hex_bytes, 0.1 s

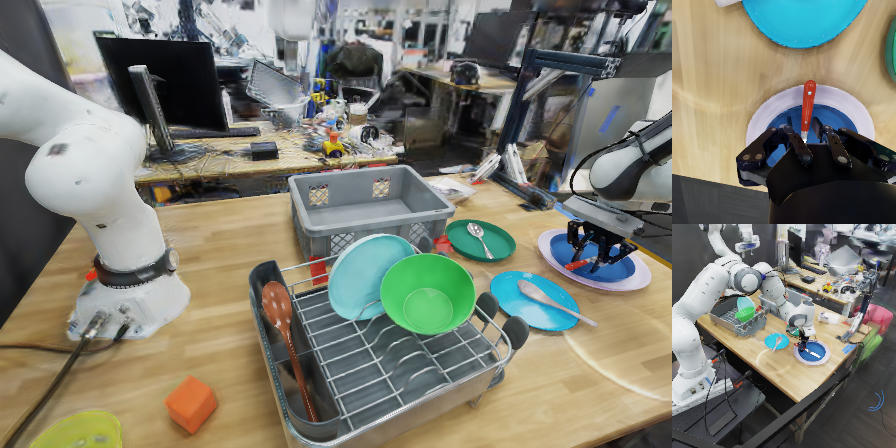R 621 514 611, 0 100 -3, -47 3 88, 40. Camera 545, 1 56 83, 100 -2 0

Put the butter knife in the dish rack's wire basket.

7FD7FE7FC8008008008CD
